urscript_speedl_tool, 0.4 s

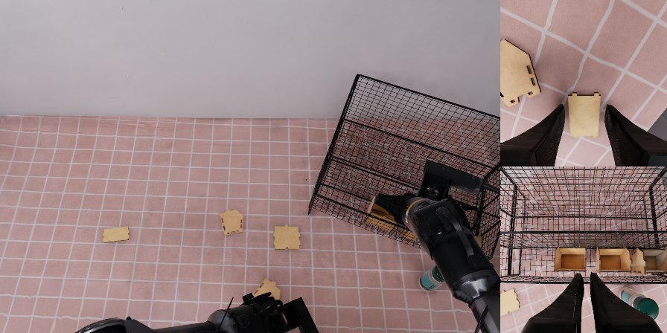R 297 752 312, 17 88 43, 93 0 -38, 9. L 28 927 115, 0 100 0, 39 1 -92, 43. Camera 939, 0 88 47, 100 -1 0

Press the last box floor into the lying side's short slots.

speedl(in_tool([0.000, 0.000, 0.000, 0.00, 0.00, 0.00]), a=5) # right
rq_move(234) # right
speedl(in_tool([0.000, 0.002, 0.000, 0.00, 0.00, -0.01]), a=5) # left
rq_move(200) # left
